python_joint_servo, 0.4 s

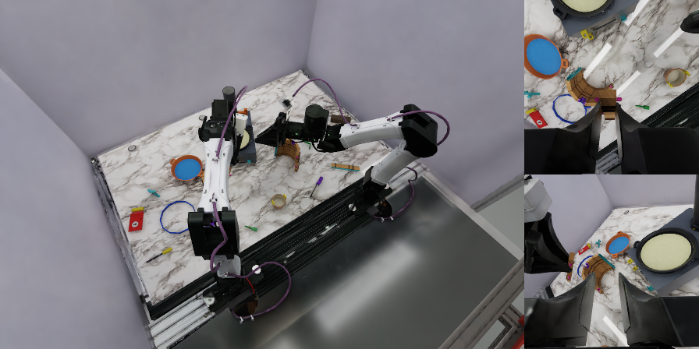R joints 36 79 42 35 -9 27, 329 -9 236, 70 71 -4, 62 -63 -47, 34. L joints -31 91 94 -65 4 15, 305 129 220, 37 -29 -88, -71 -70 -7, 18. Camera -183 311 940, 45 -29 -85, -54 -84 0
right.servo_j([0.632, 1.374, 0.733, 0.609, -0.152, 0.465])
right.gripper.move(0.034)
left.servo_j([-0.540, 1.591, 1.643, -1.140, 0.063, 0.263])
left.gripper.move(0.018)

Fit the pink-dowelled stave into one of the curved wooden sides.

right.servo_j([0.641, 1.369, 0.736, 0.639, -0.166, 0.490])
left.servo_j([-0.553, 1.657, 1.782, -0.999, 0.150, 0.042])
left.gripper.move(0.005)
